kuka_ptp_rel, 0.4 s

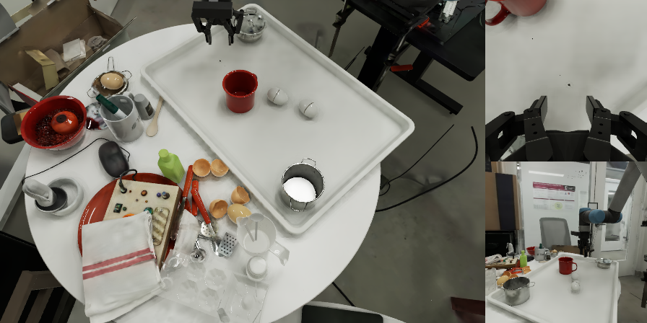R joints -225 -57 117 -150 -90 -90, 467 -275 87, 0 0 -100, 71 -71 0, 48. Camera 894 308 739, -30 -35 -89, -75 67 -1

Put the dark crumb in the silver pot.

PTP_REL {A1 0.16, A2 0.59, A3 -0.17, A4 -0.41, A5 0.01, A6 0.16}
GRIP(44.9)
